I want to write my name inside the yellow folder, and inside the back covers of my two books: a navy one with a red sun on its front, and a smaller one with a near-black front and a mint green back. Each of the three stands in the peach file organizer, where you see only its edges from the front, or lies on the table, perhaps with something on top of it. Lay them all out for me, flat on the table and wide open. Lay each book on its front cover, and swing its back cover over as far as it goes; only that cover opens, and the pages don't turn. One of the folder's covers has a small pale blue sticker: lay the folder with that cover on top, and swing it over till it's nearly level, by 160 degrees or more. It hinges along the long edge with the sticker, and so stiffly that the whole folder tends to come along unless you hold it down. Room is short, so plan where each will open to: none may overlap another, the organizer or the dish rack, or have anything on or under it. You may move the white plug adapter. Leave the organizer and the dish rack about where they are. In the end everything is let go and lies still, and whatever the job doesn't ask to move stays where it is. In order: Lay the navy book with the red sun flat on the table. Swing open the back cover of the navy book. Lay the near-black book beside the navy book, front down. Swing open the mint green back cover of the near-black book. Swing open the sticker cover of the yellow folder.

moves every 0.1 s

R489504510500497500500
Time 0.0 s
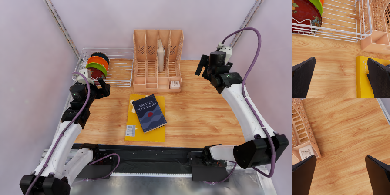C560 R579645375529551581593505464085 L435656361508530595597477499084

R479508520501495499500
R470511530501493499500
R474506527502494499500
R475499529505494499492
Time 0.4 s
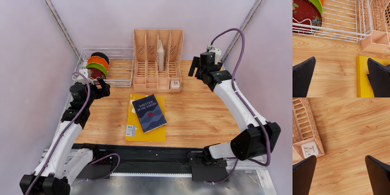C560 R571653380524556579595502470083 L435656361508530595597477499084

R474490531507495499492
R467488537509494499494
R473487532508495499500
R475490531508496499500
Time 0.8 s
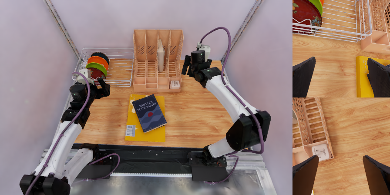C560 R562656388519555581597501477077 L435656361508530595597477499084

R476488532508497498500
R469487537509496498500
R475487531509497498500
R476490530508498498492
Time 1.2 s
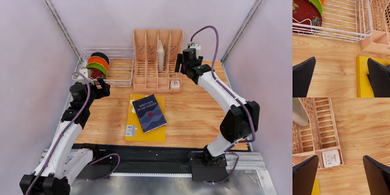C560 R553658395514554583599500483076 L435656361508530595597477499084

R477489531509499497492
R471488537510498497495
R476488530509499498500
R476491529509498497500
